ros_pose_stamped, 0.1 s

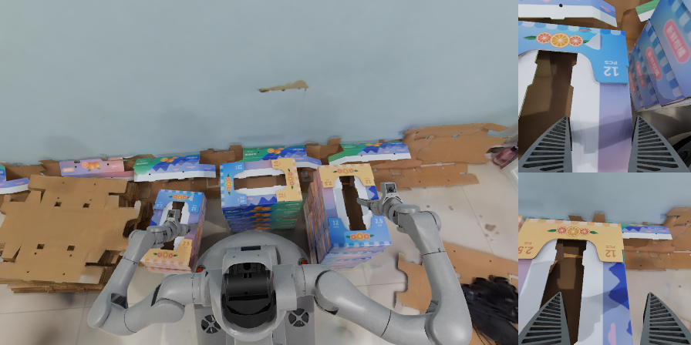R 348 -544 611, 57 -10 -82, -4 -100 9, 119. L 405 319 321, 46 -18 -87, -16 -98 12, 95. Camera -142 -30 1746, 50 -2 -86, -7 -100 -1
right_pose: {position: {x: 0.3478, y: -0.5443, z: 0.6112}, orientation: {x: 0.954, y: -0.007, z: 0.297, w: 0.048}}
right_gripper: {position: 0.1186}
left_pose: {position: {x: 0.4049, y: 0.3192, z: 0.3214}, orientation: {x: 0.965, y: -0.063, z: 0.241, w: 0.078}}
left_gripper: {position: 0.0948}

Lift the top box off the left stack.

right_pose: {position: {x: 0.3464, y: -0.5445, z: 0.6180}, orientation: {x: 0.950, y: -0.008, z: 0.310, w: 0.047}}
right_gripper: {position: 0.1196}
left_pose: {position: {x: 0.4018, y: 0.3181, z: 0.3245}, orientation: {x: 0.966, y: -0.065, z: 0.238, w: 0.077}}
left_gripper: {position: 0.0885}
